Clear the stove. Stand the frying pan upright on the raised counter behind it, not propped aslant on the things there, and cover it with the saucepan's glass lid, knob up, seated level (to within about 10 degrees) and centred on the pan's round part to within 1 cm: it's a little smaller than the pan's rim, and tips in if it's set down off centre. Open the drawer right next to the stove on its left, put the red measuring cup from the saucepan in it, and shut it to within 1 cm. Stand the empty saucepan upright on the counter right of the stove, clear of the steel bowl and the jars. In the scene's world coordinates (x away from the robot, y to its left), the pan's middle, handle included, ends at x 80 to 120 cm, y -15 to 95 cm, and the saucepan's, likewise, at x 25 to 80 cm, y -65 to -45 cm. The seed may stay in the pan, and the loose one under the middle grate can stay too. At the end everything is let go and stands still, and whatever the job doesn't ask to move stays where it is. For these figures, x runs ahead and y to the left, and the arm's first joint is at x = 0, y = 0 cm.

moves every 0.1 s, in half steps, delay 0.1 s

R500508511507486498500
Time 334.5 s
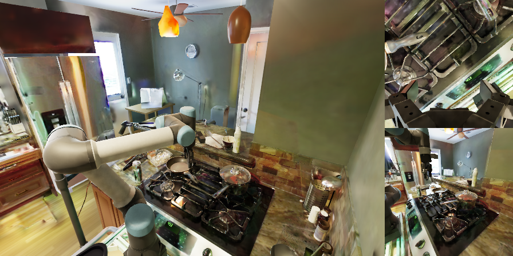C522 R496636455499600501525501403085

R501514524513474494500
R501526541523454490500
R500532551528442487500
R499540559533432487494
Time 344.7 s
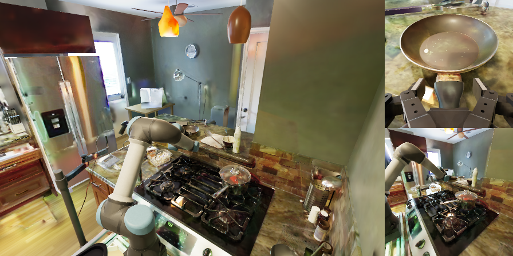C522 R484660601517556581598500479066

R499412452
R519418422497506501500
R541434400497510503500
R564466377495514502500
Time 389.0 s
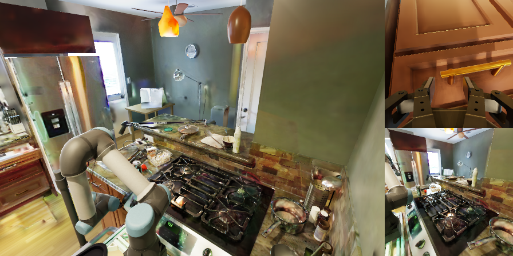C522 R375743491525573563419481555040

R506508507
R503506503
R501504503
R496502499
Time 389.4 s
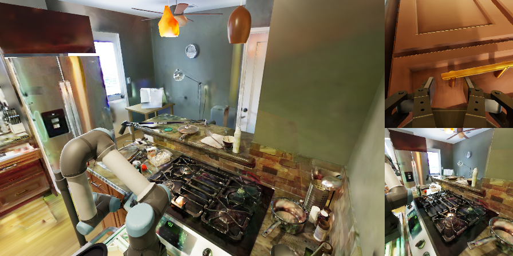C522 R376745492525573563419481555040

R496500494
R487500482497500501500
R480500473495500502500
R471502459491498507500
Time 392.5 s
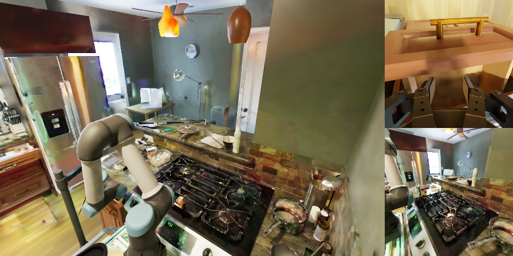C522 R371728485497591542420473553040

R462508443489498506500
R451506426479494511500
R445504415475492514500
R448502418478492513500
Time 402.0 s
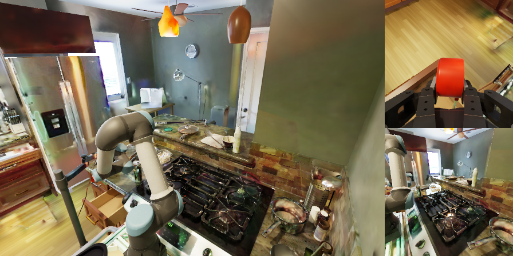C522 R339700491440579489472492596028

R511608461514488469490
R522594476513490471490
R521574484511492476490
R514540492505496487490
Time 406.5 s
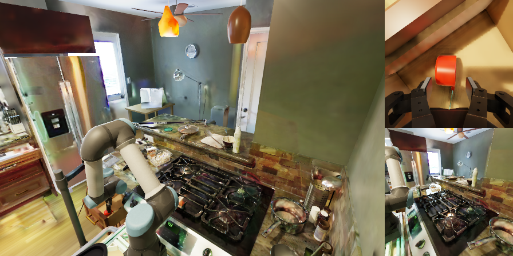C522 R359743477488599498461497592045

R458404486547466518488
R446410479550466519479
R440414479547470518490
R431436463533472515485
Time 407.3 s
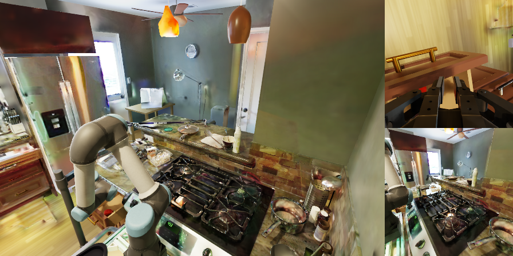C522 R338718465465589529436455562013

R505568442508476479495
R529574479510488480495
R529560503508496486500
R529538524508504490500
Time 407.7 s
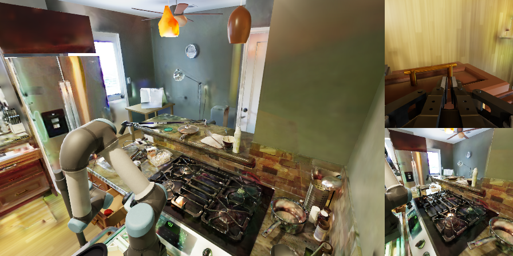C522 R338728457470591529425459551006

R530522529506504490500
R540510541511506487494
R551508552513508483514
R562506562518510481500
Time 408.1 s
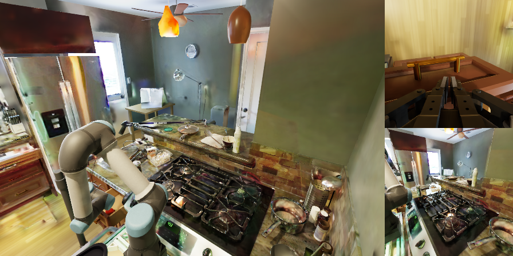C522 R344732462477591534423461551004

R568506569516512480505
R569506571519512479494
R571506572521512480486
R568506573523510479500
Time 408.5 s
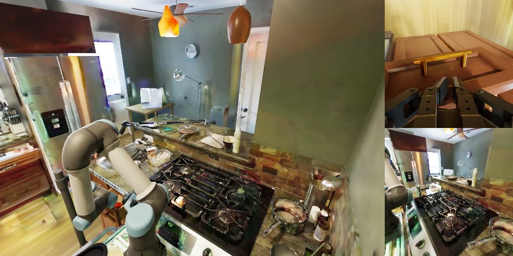C522 R355732474490589545423465553009

R568508573524512477500
R562508569521510478500
R554508559520510482500
R542506546513506488494
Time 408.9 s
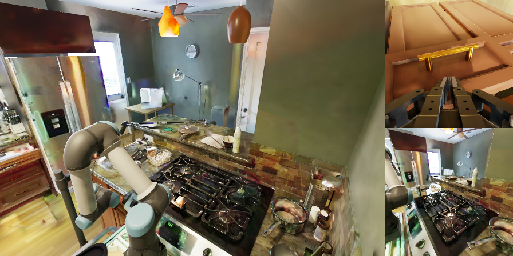C522 R365733487504581558422467553006

R533506536510506491514
R526504527507504494500
R521504523507504494505
R515504512503502497494
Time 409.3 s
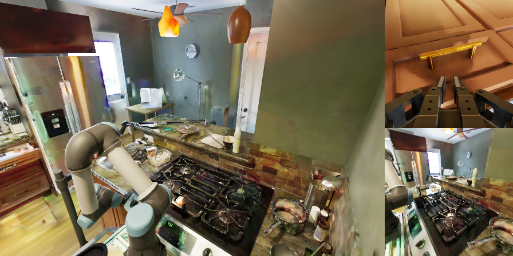C522 R370733493510577563422467553016

R509504505501500498486
R506504502
R506504502
R506504502
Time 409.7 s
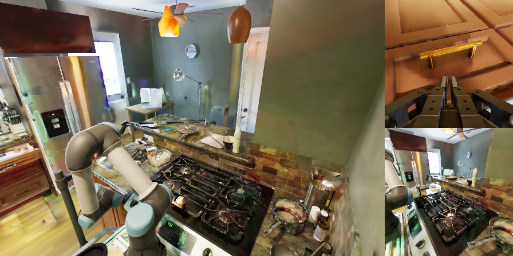C522 R371733494511577563421468553006

R504504500
R504504500
hold
hold
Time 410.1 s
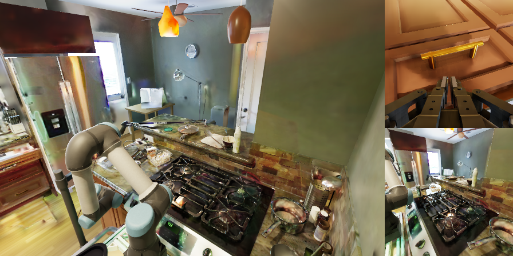C522 R371734494511577563421468553006

hold
hold
R492492488500500500526
R483484476500500500526
R475474465500500500540
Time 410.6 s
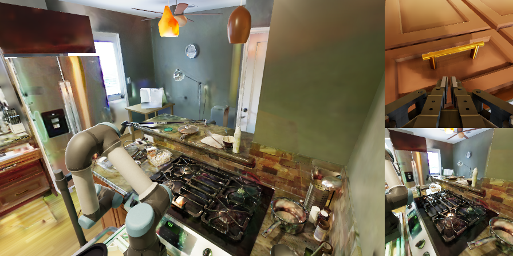C522 R371733493511577563421468553012

R472472461500500500540
R471472463502500501540
R472476466502500501540
R483484478501500503533
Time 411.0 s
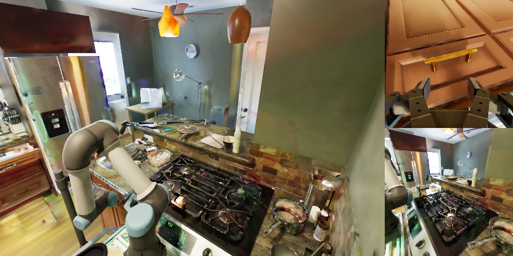C522 R367729487512576563421468553058

R489490489499500502521
R494496498499500502509
R494496498
R494496498
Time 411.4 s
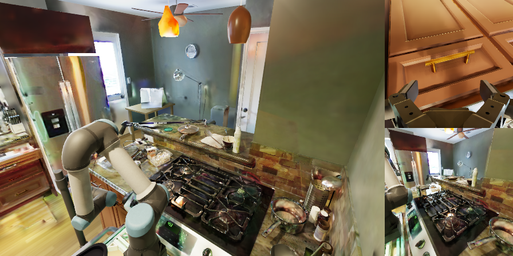C522 R366728485512576563422468553085

R494496498
R494498500
R496498499
hold
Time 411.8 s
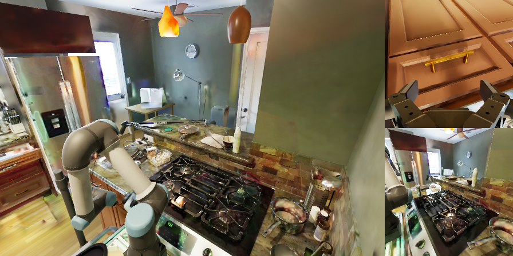C522 R366728485512577563422468553085

hold
hold
hold
hold
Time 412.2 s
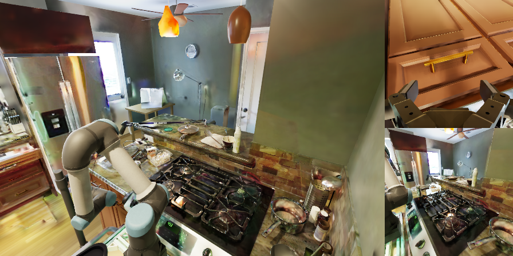C522 R365727485512577563422468553085

hold
hold
hold
hold
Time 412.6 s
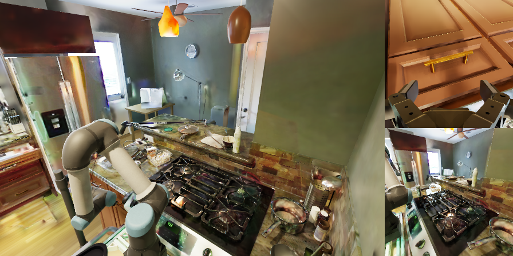C522 R365727485512577563422468553085

hold
hold
hold
hold
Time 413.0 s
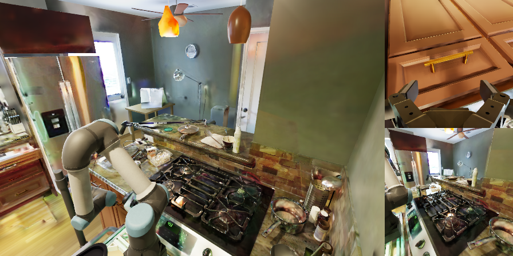C522 R365727485512577563422468553085

done
